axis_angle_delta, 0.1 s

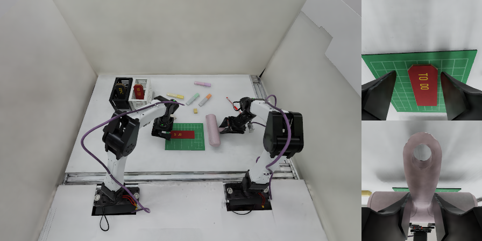R 310 -236 47, -1 35 -94, -100 0 1, 29. L 311 63 31, -3 13 -99, 99 -14 -5, 67. Camera -110 19 852, 52 -3 -85, -4 -100 0

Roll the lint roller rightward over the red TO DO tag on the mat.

right position: -0.5 0.0 0.7; rotation: -0.06 -0.07 1.00 0.8; gripper: 0.0
left position: 0.4 -1.3 0.9; rotation: -0.98 -0.01 0.22 13.8; gripper: 8.2
